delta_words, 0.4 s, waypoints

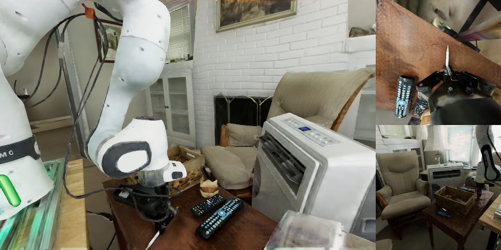R -116 436 459, -2 100 0, -88 -2 48, 6. Camera 452, -2 25 97, 100 7 0

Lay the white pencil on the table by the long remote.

R right 2 up 2 near 1 tipright 1 close 6
